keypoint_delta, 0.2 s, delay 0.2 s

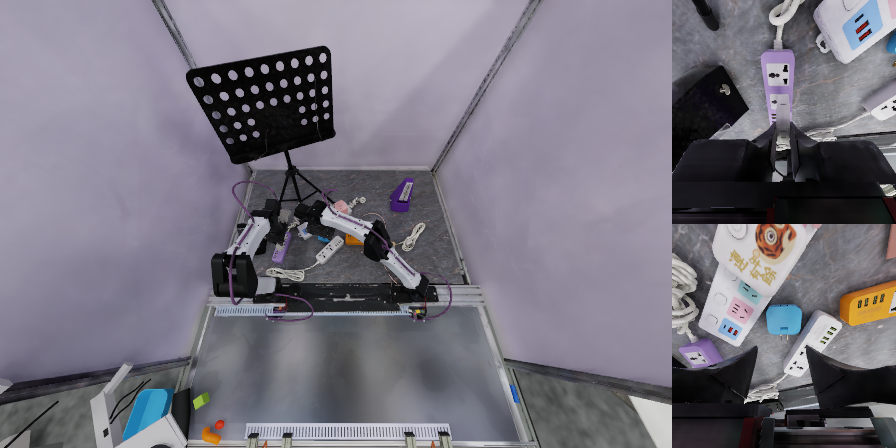R -75 866 419, 10 94 32, 95 1 -32, 79. L -268 851 371, 0 98 18, 98 4 -19, 16. Camera 941, -1 88 48, 100 1 0

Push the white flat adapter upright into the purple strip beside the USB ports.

R500500500505501498496500501 L500500501487498503517500498
